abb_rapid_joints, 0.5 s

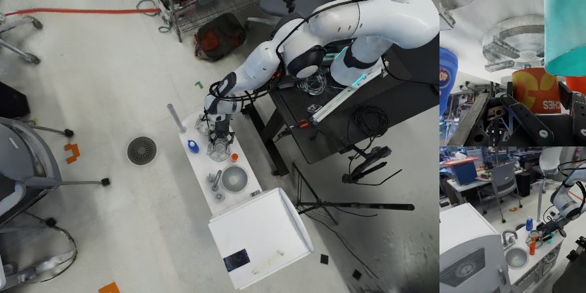R joints -9 88 0 -72 92 131 -155, 631 52 63, 37 70 -61, -88 47 0, 63. Camera 742 315 1256, -9 -22 -97, -93 38 0
MoveAbsJ [-9.1,88.3,0.1,-71.6,92.3,131.5,-155.1], vmax, fine, tool0;
g_MoveTo 63.3;

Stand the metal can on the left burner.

MoveAbsJ [-9.5,91.0,0.4,-68.1,93.0,131.2,-154.6], vmax, fine, tool0;
g_MoveTo 23.1;
